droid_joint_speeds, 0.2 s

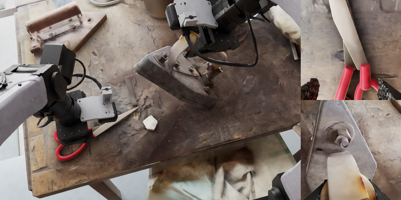R joints 1 94 84 -69 -35 -86, 331 -136 193, 15 58 -80, 99 -4 16, 39. L joints -18 101 61 -48 4 71, 289 131 30, 2 -9 -100, -100 0 -2, 65. Camera -21 -6 715, 44 -4 -90, -25 -97 -8

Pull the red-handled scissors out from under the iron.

[0.00, 0.00, 0.00, 0.00, 0.00, 0.00, 1.00, 0.01, 0.00, -0.01, 0.01, 0.00, 0.01, 0.32]
